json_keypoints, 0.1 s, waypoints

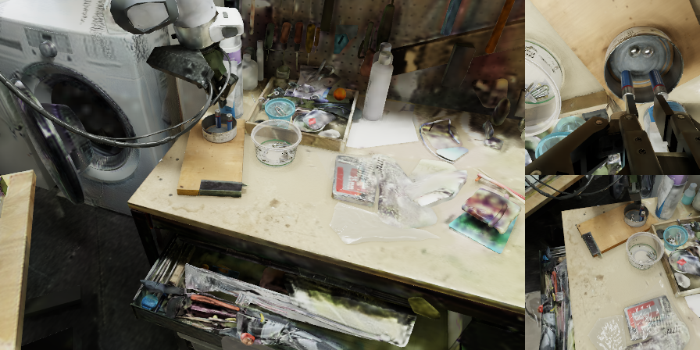R 663 47 122, 19 12 -97, -60 80 -1, 20. Camera 505 -723 617, 24 69 -68, 95 -32 1
{"arm": {"points": [640.1, 32.1, 238.6, 674.6, 30.9, 121.9, 650.5, 63.1, 121.4]}}

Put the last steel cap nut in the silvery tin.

{"arm": {"points": [638.0, 29.1, 242.2, 670.2, 27.1, 124.8, 646.3, 60.0, 124.7]}}
